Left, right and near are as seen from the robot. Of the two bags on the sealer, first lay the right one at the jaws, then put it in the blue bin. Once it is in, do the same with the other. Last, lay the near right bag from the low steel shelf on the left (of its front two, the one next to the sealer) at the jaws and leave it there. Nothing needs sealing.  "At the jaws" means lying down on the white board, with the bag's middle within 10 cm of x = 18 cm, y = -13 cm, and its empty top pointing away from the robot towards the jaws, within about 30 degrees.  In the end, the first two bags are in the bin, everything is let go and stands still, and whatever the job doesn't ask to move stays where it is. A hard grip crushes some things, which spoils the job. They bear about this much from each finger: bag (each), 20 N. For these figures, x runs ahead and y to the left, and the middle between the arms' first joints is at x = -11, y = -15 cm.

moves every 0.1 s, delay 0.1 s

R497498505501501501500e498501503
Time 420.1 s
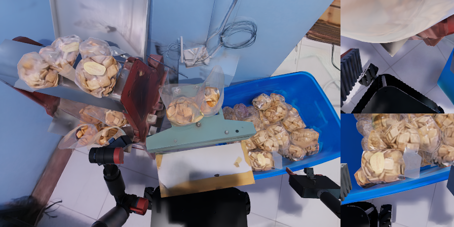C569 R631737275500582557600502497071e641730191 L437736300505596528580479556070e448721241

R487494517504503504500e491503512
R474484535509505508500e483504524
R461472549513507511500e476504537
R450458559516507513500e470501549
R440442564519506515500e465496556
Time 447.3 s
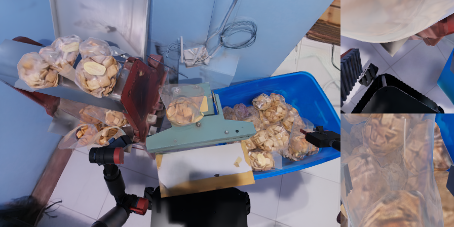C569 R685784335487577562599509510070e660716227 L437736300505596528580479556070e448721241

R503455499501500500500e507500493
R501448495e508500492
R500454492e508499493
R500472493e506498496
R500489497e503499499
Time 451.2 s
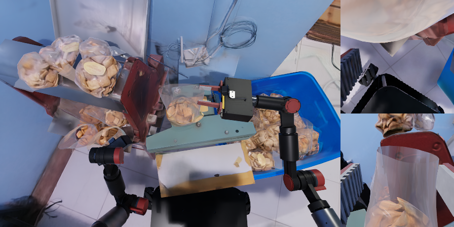C569 R517655327401498513513513598053e605695260 L437736300505596528580479556070e448721241

R491510500500499500495e490501495
R491511501500500500494e489502494
R495506501500500501495
R493505500500500500491
R490507500500500500492
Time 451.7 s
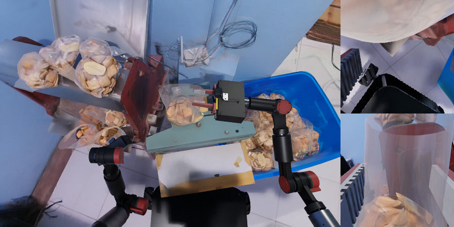C569 R513660328401498513512513598041e602696259 L437736300505596528580479556070e448721241

R493505500
R493504500500500500492
R490506500500500500495
R494504500500500500491
R499501500500500500491
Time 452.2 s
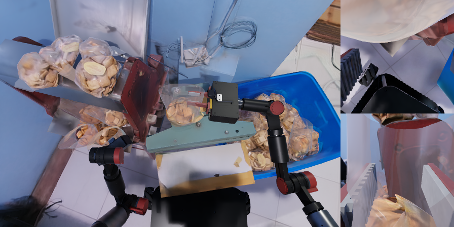C569 R509663328401498512512513598030e600696258 L437736300505596528580479556070e448721241

R500500500500500500491
R500500500500500500491
R500500500500500500491
R500500500500500500491
R500500500500500500492
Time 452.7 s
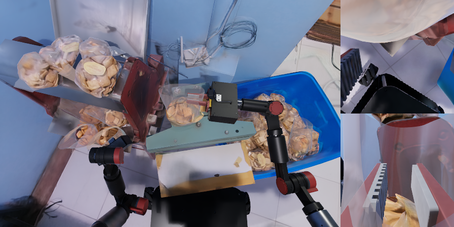C569 R509663328401498512512513598014e599696258 L437736300505596528580479556070e448721241

R500500500500500500494
R500500500500500500495
hold
hold
hold
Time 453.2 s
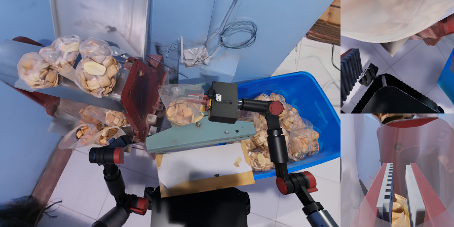C569 R509663328401498512512512599009e599696258 L437736300505596528580479556070e448721241

R500494500
R500488500
R500486500
R500488500
R500488499
R501487499
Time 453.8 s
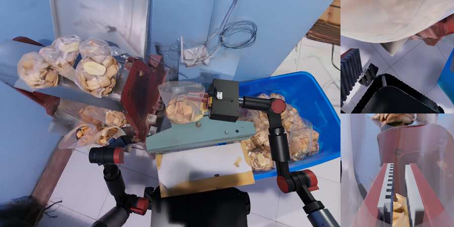C569 R509658328401498513513512598008e599694260 L437736300505596528580479556070e448721241

R502486499
R501489499e495495501
R503490499e495496500
R504488497
R505487497
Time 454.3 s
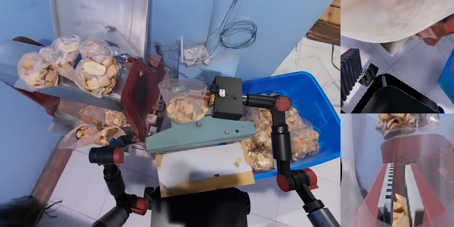C569 R510651327401498512512513598008e598691261 L437736300505596528580479556070e448721241

R504490498
R501495499
hold
hold
hold
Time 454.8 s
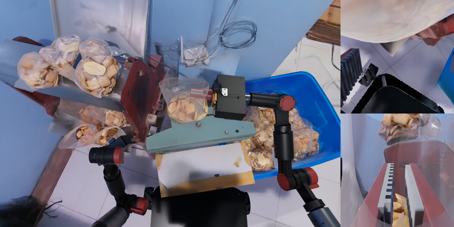C569 R511648326401498512512513598008e599690261 L437736300505596528580479556070e448721241

R501500498499500500500e500501500
R503502494496498500500e500502499
R505505490492496499500e500502499
R507506485488495499500e500502498
R509508481484493498500e499504497
R512511478481492497500e499503497
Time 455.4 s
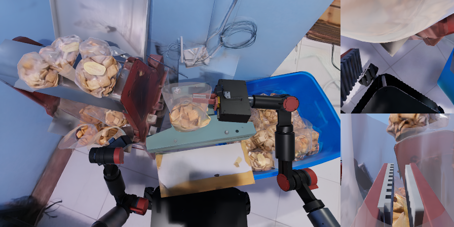C569 R514650320400501504504532595008e599691260 L437736300505596528580479556070e448721241

R515511475480492496500e499505496
R517513474478492495500e500506496
R519515473477492494500e500506496
R521516473477492493500e499506495
R521516474477493492500e499505496
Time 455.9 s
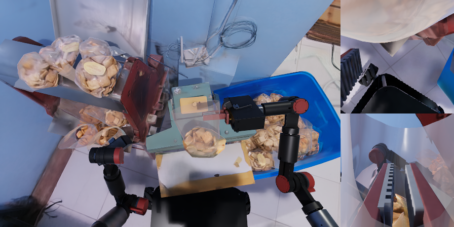C569 R524658305401508487496569572008e598694259 L437736300505596528580479556070e448721241

R522516475477494492500e500506495
R522516477479495492500e500505496
R520514479481495492500e500504496
R518512482484496492500e500503497
R515511485487497493500e500503497
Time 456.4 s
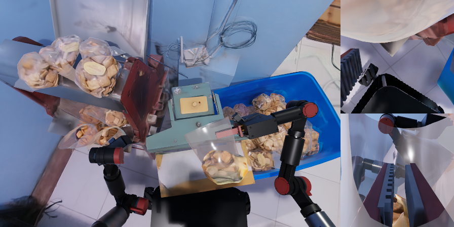C569 R534665293405514474502592540008e598696257 L437736300505596528580479556070e448721241

R511508489490498495500e500503498
R506504494494499498500e500502498
R502502498e500501499
hold
hold
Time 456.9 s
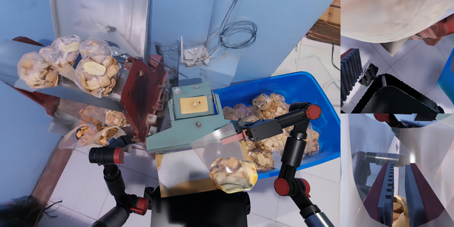C569 R537668290406515471506595531008e598697256 L437736300505596528580479556070e448721241

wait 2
R497507496501500493500e499498501
R492526488502502476500e497496502
R492545484504507460500e495494503
R501552487507514453500e494494503
R512546495510521455500e495494503
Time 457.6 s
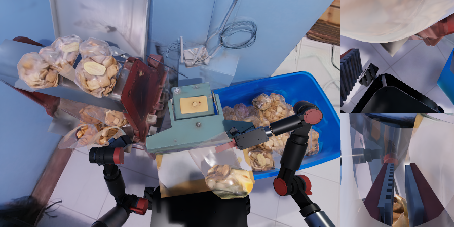C569 R535685284424562482556578529008e597695257 L437736300505596528580479556070e448721241

R517532501512521465500e496494503
R514516502509514480500e498496502
R506505502504506493500e499498501
hold
hold
